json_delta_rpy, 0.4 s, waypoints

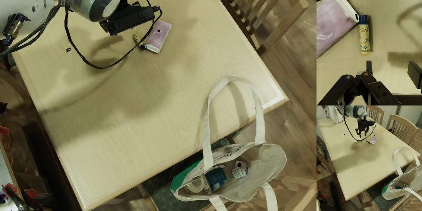R 647 204 68, 0 0 -100, -100 4 0, 56. Camera 486 -347 1032, 14 25 -96, 88 -47 0

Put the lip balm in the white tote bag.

{"arm": {"position": {"x": 32.2, "y": -18.1, "z": -20.5}, "rotation": {"roll": 0.0, "pitch": 0.0, "yaw": 2.1}, "grip": 0.45}}
